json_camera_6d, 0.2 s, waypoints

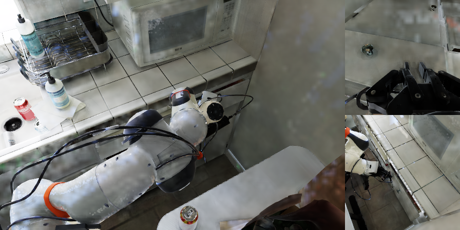R 119 -13 1325, -12 1 99, -86 50 -11, 30. Camera 1077, 0 -63 -78
{"arm": {"position": [0.119, -0.013, 1.325], "rotation": [0.497, 0.866, 0.055, -0.859, 0.500, -0.107], "gripper": 0.030}}

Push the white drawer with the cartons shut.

{"arm": {"position": [0.110, -0.023, 1.343], "rotation": [0.505, 0.862, 0.035, -0.855, 0.506, -0.118], "gripper": 0.030}}
